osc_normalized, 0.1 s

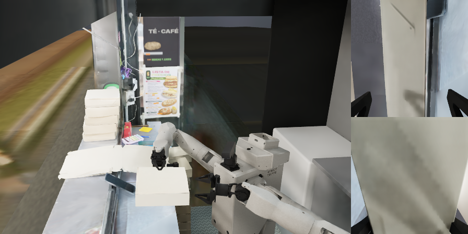R 506 -63 154, 46 89 1, -2 1 100, 62. L 401 114 144, 75 -67 1, 1 0 -100, 89. Base. Head -52 9. Camera 1191 1175 980, -50 -80 -34, -85 53 0

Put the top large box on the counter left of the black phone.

[-0.011, 0.014, -0.020, 0.000, 0.009, 0.005, -0.28, 0.000, 0.000, 0.000, 0.000, 0.000, 0.000, -0.98, 0.000, 0.000, 0.000, 0.000, 0.000]
